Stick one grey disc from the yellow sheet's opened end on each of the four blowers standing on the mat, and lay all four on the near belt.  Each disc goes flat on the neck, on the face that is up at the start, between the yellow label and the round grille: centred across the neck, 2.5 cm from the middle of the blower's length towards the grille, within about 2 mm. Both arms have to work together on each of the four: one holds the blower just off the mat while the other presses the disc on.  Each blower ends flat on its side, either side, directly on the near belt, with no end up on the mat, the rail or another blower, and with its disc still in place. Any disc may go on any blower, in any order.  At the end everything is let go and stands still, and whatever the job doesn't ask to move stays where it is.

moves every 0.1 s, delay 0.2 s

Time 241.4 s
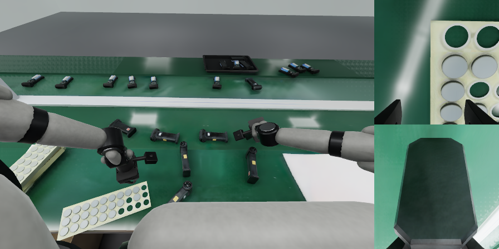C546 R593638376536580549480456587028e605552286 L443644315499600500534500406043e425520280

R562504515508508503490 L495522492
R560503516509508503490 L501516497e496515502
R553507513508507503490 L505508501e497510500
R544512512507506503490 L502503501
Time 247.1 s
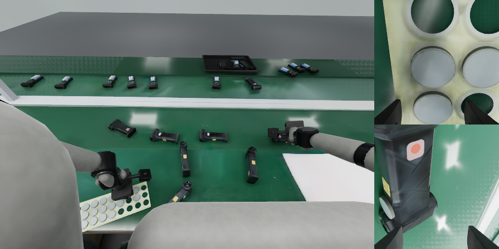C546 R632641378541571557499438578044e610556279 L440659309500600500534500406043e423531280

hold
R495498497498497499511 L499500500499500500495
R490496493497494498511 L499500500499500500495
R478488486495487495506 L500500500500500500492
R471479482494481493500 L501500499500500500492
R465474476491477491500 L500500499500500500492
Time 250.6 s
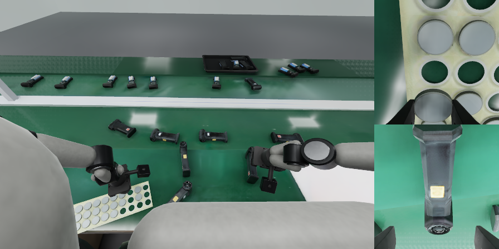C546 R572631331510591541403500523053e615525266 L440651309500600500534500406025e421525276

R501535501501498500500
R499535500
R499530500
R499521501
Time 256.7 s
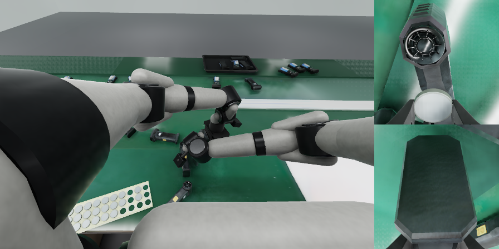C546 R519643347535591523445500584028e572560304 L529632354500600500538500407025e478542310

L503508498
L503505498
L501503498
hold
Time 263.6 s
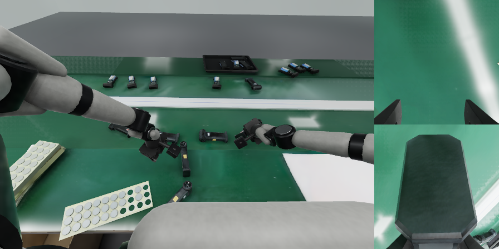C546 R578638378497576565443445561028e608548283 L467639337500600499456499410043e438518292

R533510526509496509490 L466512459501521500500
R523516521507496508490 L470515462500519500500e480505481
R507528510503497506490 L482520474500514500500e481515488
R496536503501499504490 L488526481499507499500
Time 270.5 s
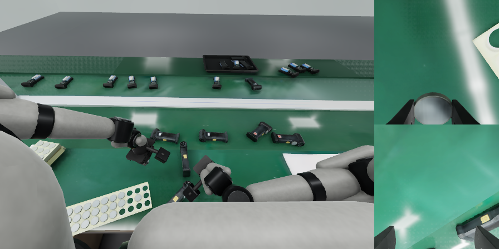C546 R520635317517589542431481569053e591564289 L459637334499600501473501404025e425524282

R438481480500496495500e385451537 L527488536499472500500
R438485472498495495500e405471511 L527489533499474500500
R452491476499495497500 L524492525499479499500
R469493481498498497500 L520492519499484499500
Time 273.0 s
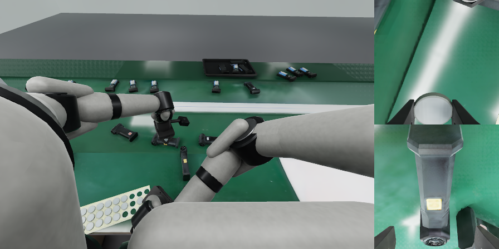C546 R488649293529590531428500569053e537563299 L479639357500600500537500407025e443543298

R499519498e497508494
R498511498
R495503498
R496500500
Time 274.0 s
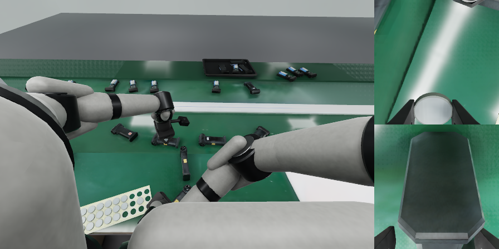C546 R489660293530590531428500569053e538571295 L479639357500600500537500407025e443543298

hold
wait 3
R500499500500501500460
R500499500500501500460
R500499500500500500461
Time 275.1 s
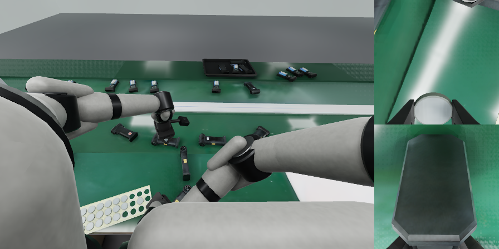C546 R489660293529590531428500569028e537571295 L479639357500600500537500407025e443543298

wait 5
R500492500
R500486500
R500473501
R499464501
R500458505
R503457507
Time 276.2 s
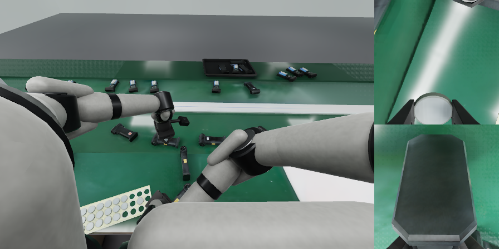C546 R489654293529591531427500569028e537566297 L479639357500600500537500407025e443543298

R513462521e511456516
R524468532e524457516
R533480549 L502498506
R539491554 L504498512
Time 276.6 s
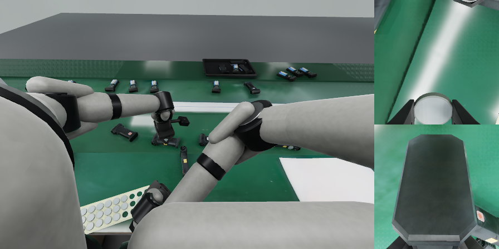C546 R491637298528591530427499568028e542552303 L479639357500600500537500407025e444543298

R543498557500505499490 L512497527
R541498557501507500490 L519496540
R538498556501510500490 L534494547
R539499555501512499490 L546495544
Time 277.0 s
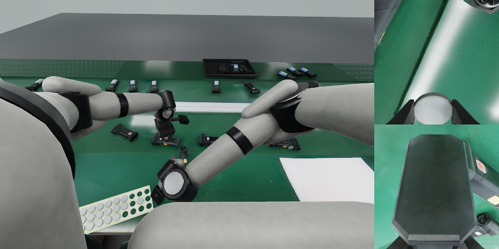C546 R504636316529591529429501570028e556545306 L479641364498600499539499408025e449544301

R537507550501513499490 L559497528500503498500
R533516541500512499490 L566498512500503498500
R522529525499508500490 L566502496499502498500
R513535515499505500490 L560503488
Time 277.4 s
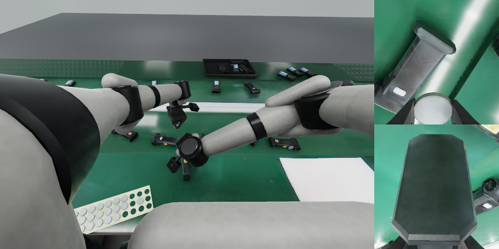C546 R517637338534590527440499580028e567545306 L494638380498600501539502408025e470547308

R505536504 L551501480
R498532501 L545501475
R493520500 L536502468
R494512501 L529503463
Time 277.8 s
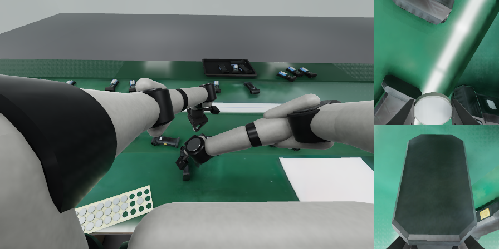C546 R524651344537590522447501585028e568554304 L516639375500600501538501407025e484549308

R496503502 L521502460
R497499502 L510504461
R497497502 L505508467e489511497
R497497502 L508510472e495509497
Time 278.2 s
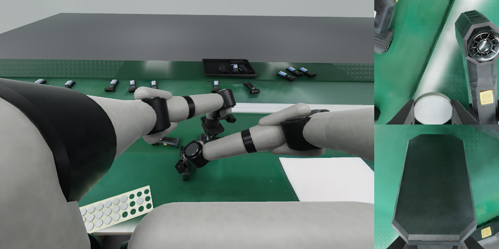C546 R523656343536591522446501584028e566558304 L530639361501600501536501407025e481554307

R498497502 L505509486
R498497502 L504508495
R499498502 L501505500
R500498501
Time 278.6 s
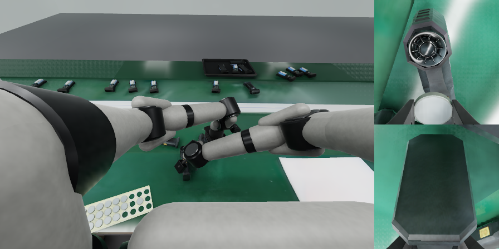C546 R522656344536591522446501584028e566558304 L533644351500600500537500407025e479558306

L504498501
L502498502
L501498502
L501498501
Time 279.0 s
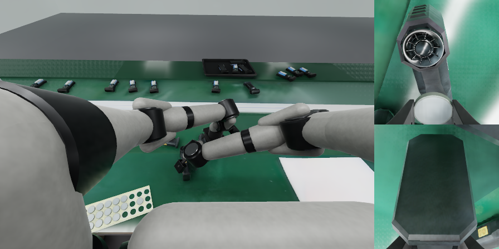C546 R522656344536591523446500584028e566558304 L532645351499600499537500407025e479558306

L501498500
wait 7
Le506484503
Le513470504
L498496503e518463503
L501492507e515473501
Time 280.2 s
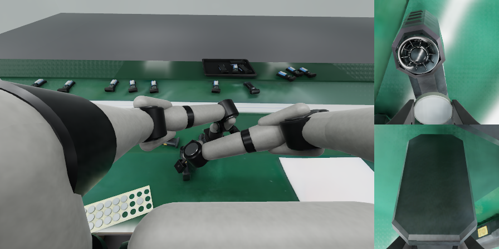C546 R522656344536591523446500584028e566558304 L533646350501600499537498407025e480557306

L500494509503501501500
L494498510504500502500
L493499508503499501500
L495499505
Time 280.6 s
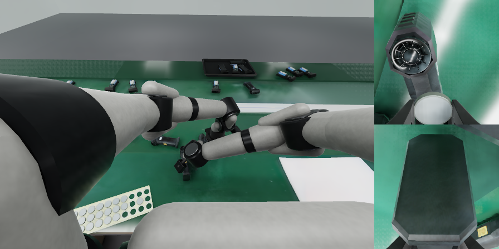C546 R522656344536591523446500584028e566558304 L534645350501600498536498407025e484549307

L497498503
L499498501
L502498500
hold
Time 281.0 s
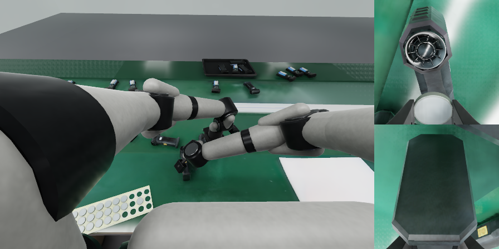C546 R522656344536591523446500584028e566558304 L532645351500600500537500407025e484548307

hold
hold
hold
hold
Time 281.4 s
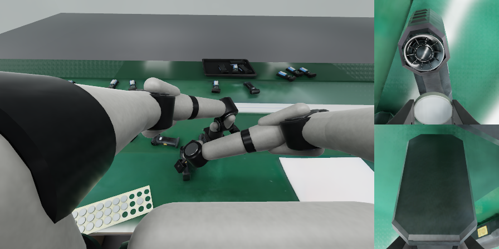C546 R522656344536591523446500584028e566558304 L533645351500600500537500407025e485548307

L500502499
L500507498
L500507498
L500506498
L501503499
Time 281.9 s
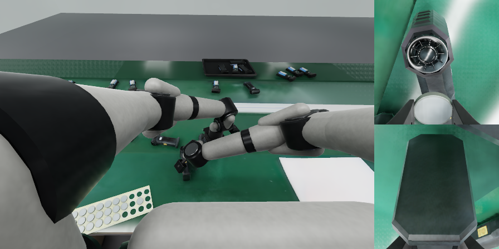C546 R522656344536591523446500584028e566558304 L533646351500600500537500407025e485548307

hold
hold
hold
hold
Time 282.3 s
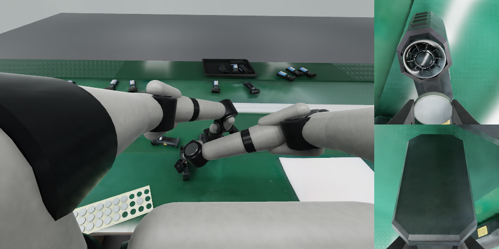C546 R522656344536591523446500584028e566558304 L533647351500600500537500407025e486549307

hold
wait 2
L500502500
L500507499
L500510498
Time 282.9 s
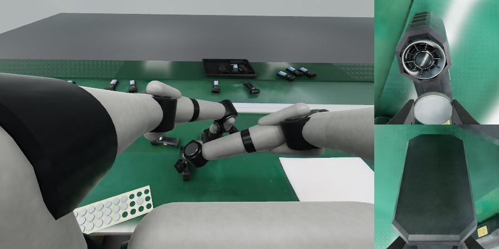C546 R522656344536591523446500584028e566558304 L533648351500600501537501407025e486550307

L501511497
L500506499
hold
hold
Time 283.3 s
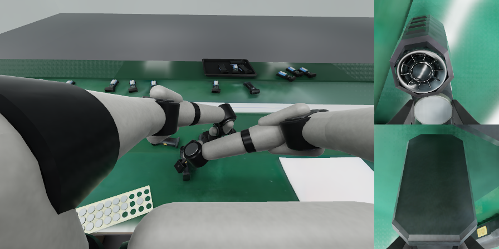C546 R522656344536591523445500584028e566558304 L533651351500600501537501407025e487551306

hold
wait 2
L499500499499500500525
L500500499499500500525
L500498500500500500517
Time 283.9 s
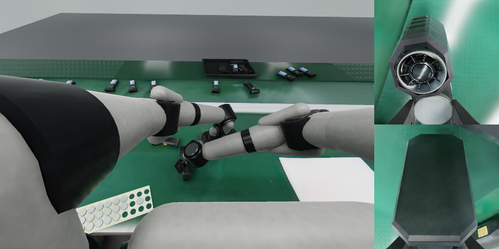C546 R522656344536591523446500584028e566558304 L533652351500600500537500407033e487552306

L502496501
L501496501
L500497501
L500497501
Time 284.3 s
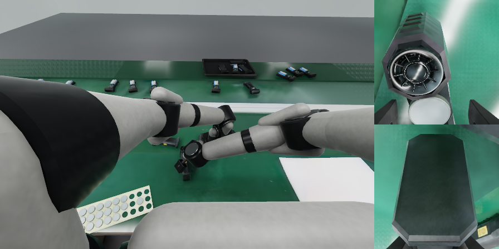C546 R522656344536591523446500584028e566558304 L533653350500600499537499407049e487552306

L499498501
hold
L500494500
L500489500
L500481500
L495477502
L495483503
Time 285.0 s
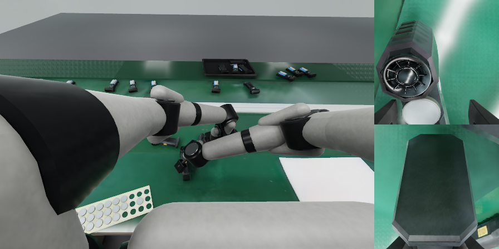C546 R522656344536591523446500584028e566558304 L535649349501600500535499406049e487550307

L497492503
L498498501
L498500499
L498499499
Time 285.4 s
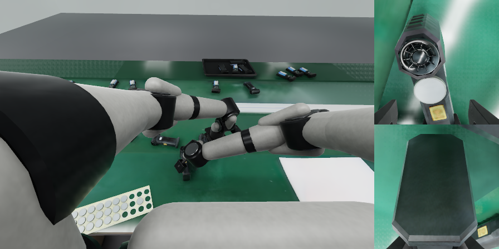C546 R522656344536591523446500584028e566558304 L534645351501600501536501407049e485548307

hold
L498500500
hold
hold
hold
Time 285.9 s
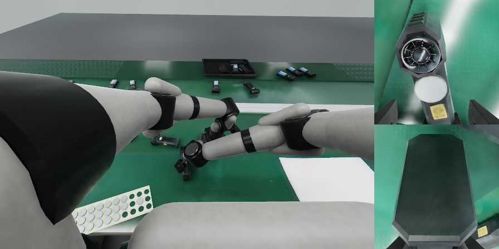C546 R522656344536591523446500584028e566558304 L534645351500600501536501407049e485548307

L501498500
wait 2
L497497505500500501495
L494495511500500501495
R503497495 L488491526501500500495
R506496490 L488486537
R515493482501500501490 L475484542502500500500
R526492477 L468485539
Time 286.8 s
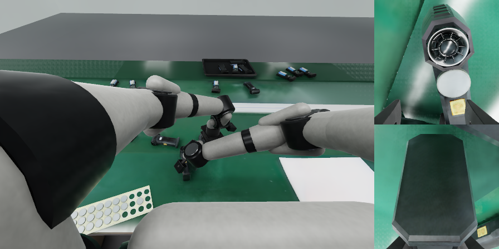C546 R521655343535591523445500584028e567558303 L529644356500600499538499407044e486546307

R534493494504500502490 L455489528
R536493513507499504490 L444491520
R539494535509498506490 L435498501
R538494548511497508490 L432501488500500501500
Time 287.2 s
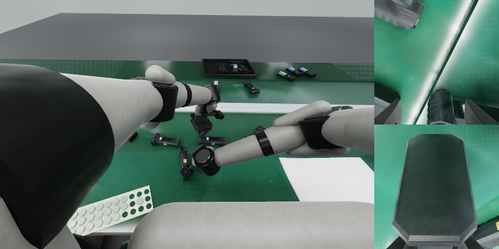C546 R530653338531591526444495583028e576555302 L516640369501600500537500407043e484542307

R538495554512496509490 L442505470
R542499550511496508490 L450507460
R543500548511497508490 L458509453
R541499549511497508490 L459509452501501500500
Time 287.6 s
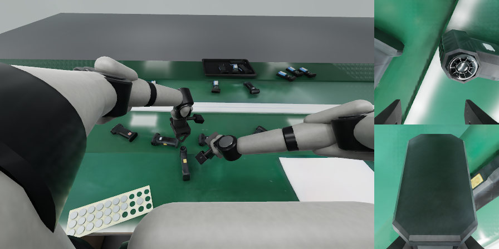C546 R545651360516588544440474576028e589553297 L492643359500600499536499407043e461537304

R539498550511496508490 L460509450
R539497551511496508490 L461509450
R538498549511496508490 L462509450
R536499547511496508490 L463510450500500500500
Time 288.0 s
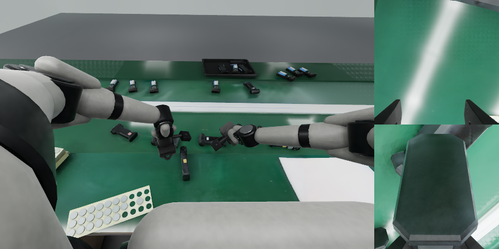C546 R558650378505583556441457568028e593554295 L479647340500600500534500406043e446534297

R526505539509496508490 L464510449
R515510532507496507490 L464510449
R502523518504497505490 L467512453501501500500
R493530507502498504490 L469515456
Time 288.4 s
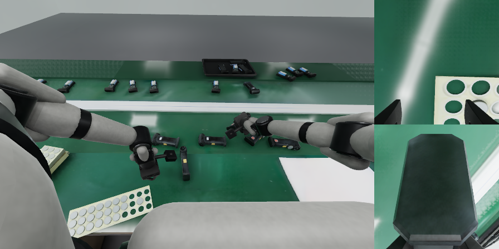C546 R575650398495573568443442558028e589560297 L465652320500600500534500406043e434531288

R484525498500498503490 L484509475
R483524494498498503490 L492513486
R490521497 L495519491
R496515499 L496519494
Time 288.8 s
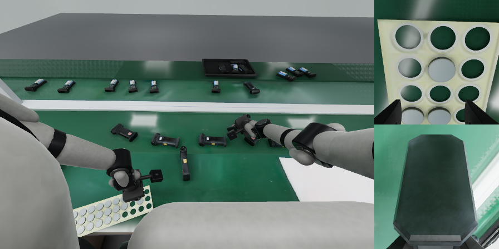C546 R576659401492571570444439556028e577570301 L454658304499600499534499406043e428532282

R494516494 L502515495
R489510495 L505506500
R489501500 L503501501e498502498
R493497502 L503498503e497500497
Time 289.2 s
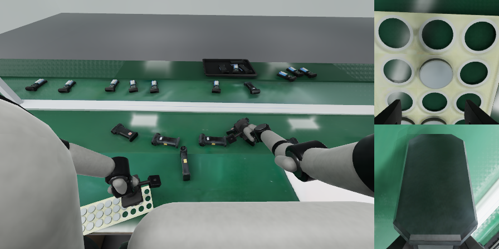C546 R577665401492572569444439556028e575579297 L452664302498600499534499406043e428537282

R495497502 L503498500
R495497501 L499499497
R497497501 L499499497
R500497501 L500498499
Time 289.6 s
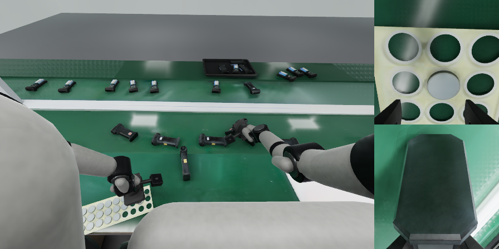C546 R574665401490572569444439556028e574580297 L453664304500600501533501406043e428538282

R504498501
R503498501
hold
R497499499
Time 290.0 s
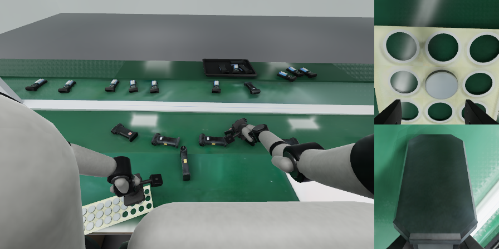C546 R575664401490571569444439556028e574580297 L453664304500600501533501406043e428538282

R498499499
R502498501
R503497501
hold
